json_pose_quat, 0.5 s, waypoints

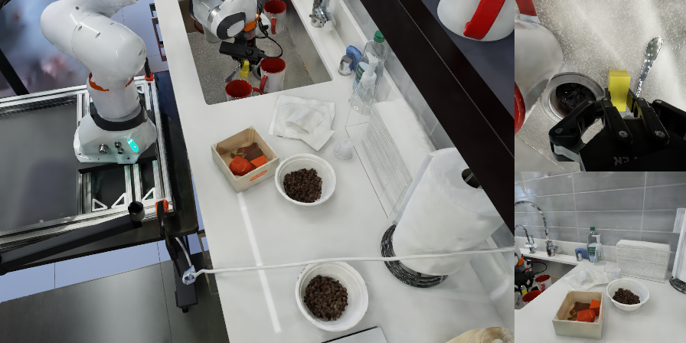R 409 374 -152, 4 6 -100, -86 51 0, 29. Camera 181 -791 942, 12 53 -84, 97 -22 0
{"arm": {"position": [0.409, 0.374, -0.152], "rotation": [0.032, -0.496, 0.868, 0.018], "gripper": 0.029}}

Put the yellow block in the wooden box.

{"arm": {"position": [0.408, 0.373, -0.150], "rotation": [0.036, -0.496, 0.867, 0.017], "gripper": 0.000}}
